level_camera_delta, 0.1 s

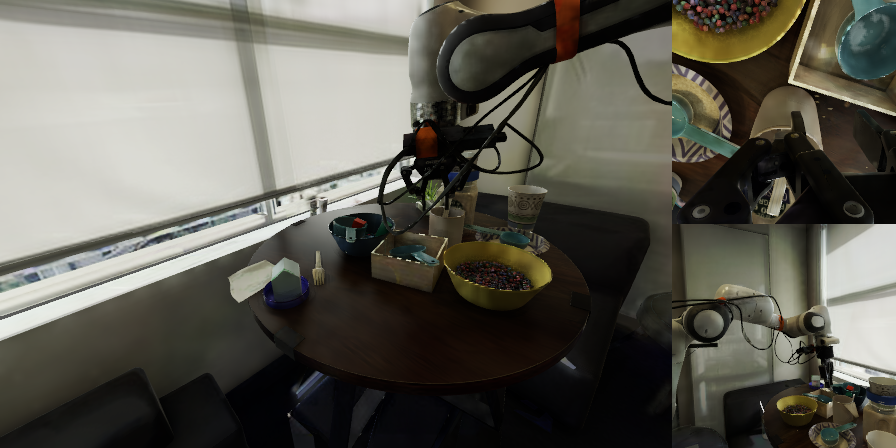R 202 207 572, 10 99 12, -97 7 24, 42. Camera 350, -3 38 92, 100 8 0

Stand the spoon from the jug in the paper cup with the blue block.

R513489531508524494499
